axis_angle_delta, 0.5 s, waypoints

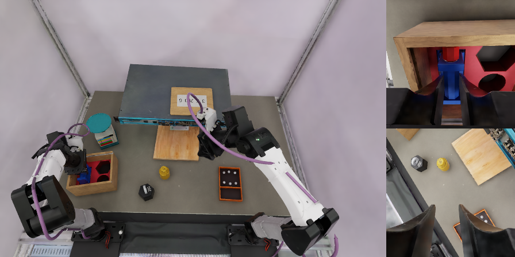R 235 -92 296, 31 69 -65, 83 -53 -17, 38. L 232 419 71, 32 4 -95, 18 -98 2, 22. Camera -140 -46 964, 57 -1 -82, 2 -100 3

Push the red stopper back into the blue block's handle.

right position: 0.0 0.0 0.0; gripper: 3.8
left position: 0.0 0.0 -1.3; rotation: 0.49 -0.87 0.00 2.0; gripper: 0.0
